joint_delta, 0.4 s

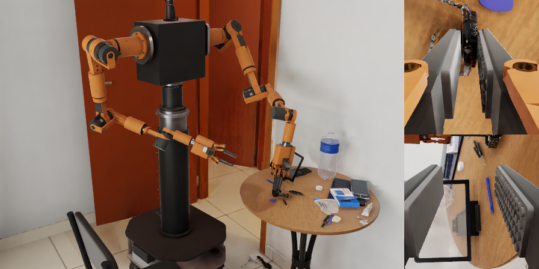R joints 79 -99 -113 -81 42 9 21, 362 48 133, 79 50 -34, -16 -36 -92, 35. L joints -128 -99 133 -49 -29 78 -14, 559 125 46, -3 -21 -98, -37 -91 20, 11. Torso joints 60. Base. Camera 1561 -1242 898, -69 64 -34, 68 74 0

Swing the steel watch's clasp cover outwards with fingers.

R500500500500500500500501 L499499501504499497500514 B500500500
